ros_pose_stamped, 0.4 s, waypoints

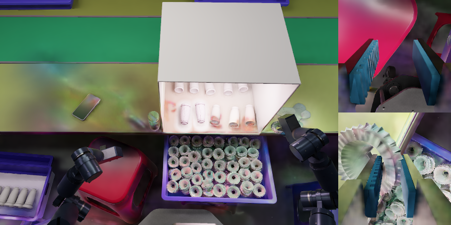R 534 -456 86, 45 0 -89, -80 -44 -40, 15. L 411 334 26, 24 -14 -96, 26 -94 20, 28. Camera 74 48 1158, 46 2 -89, 2 -100 -1
right_pose: {position: {x: 0.5342, y: -0.4561, z: 0.0862}, orientation: {x: -0.825, y: 0.516, z: -0.197, w: 0.122}}
right_gripper: {position: 0.0149}
left_pose: {position: {x: 0.4106, y: 0.3341, z: 0.0257}, orientation: {x: 0.980, y: 0.142, z: 0.110, w: 0.086}}
left_gripper: {position: 0.0280}

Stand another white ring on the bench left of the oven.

right_pose: {position: {x: 0.6011, y: -0.4647, z: 0.0827}, orientation: {x: -0.731, y: 0.628, z: -0.174, w: 0.204}}
right_gripper: {position: 0.0000}
left_pose: {position: {x: 0.3874, y: 0.2204, z: -0.0175}, orientation: {x: 0.961, y: 0.260, z: 0.066, w: 0.070}}
left_gripper: {position: 0.0275}
